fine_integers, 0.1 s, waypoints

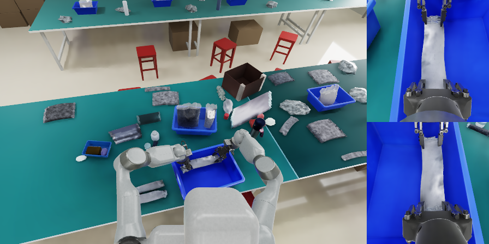R 618 -200 74, -6 46 -89, 95 29 9, 44. L 567 -36 75, 20 -36 -91, -95 -30 -9, 44. Camera -62 53 1345, 63 -2 -78, 0 -100 2
61784,-19961,7387,-16191,-22444,-4967,4367,56668,-3589,7459,23279,-17460,5701,4398

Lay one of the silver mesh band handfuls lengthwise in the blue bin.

61713,-19959,3021,-16206,-22454,-4955,190,56587,-3417,3199,23344,-17485,5617,276
